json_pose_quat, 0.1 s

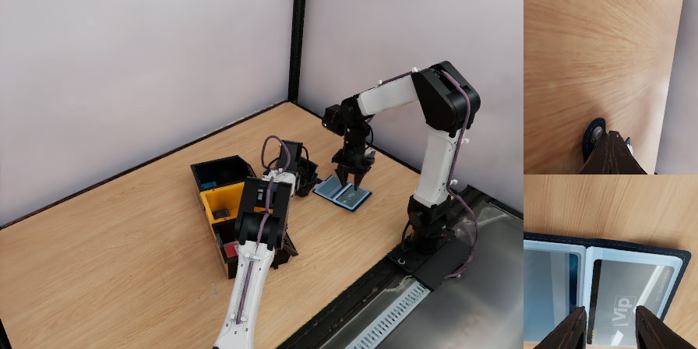R 247 -320 38, -10 3 -99, -95 -29 8, 32. L 362 -292 12, 17 -84 -52, 5 -52 85, 0. Camera -245 431 796, 58 -50 -64, -65 -76 0
{"right": {"position": [0.247, -0.320, 0.038], "rotation": [0.018, 0.802, -0.596, -0.047], "gripper": 0.032}, "left": {"position": [0.362, -0.292, 0.012], "rotation": [0.485, 0.870, 0.064, 0.059], "gripper": 0.000}}

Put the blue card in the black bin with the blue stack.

{"right": {"position": [0.267, -0.313, 0.056], "rotation": [-0.002, 0.856, -0.516, -0.003], "gripper": 0.048}, "left": {"position": [0.356, -0.279, -0.014], "rotation": [0.446, 0.891, 0.077, 0.041]}}
